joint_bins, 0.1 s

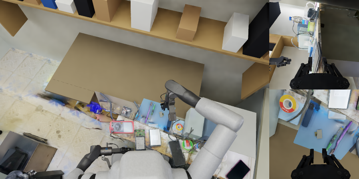R joints 115 34 -128 -88 2 -51 61, 420 -201 150, -9 -1 -100, -9 100 0, 21. L joints 18 39 27 -89 103 -56 49, 175 39 15, 2 -100 -3, -14 2 -99, 25. Camera 50 26 1245, 43 -1 -90, -3 -100 0

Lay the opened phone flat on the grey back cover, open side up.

128 128 128 128 128 128 128 79 121 128 136 134 138 138 140 85
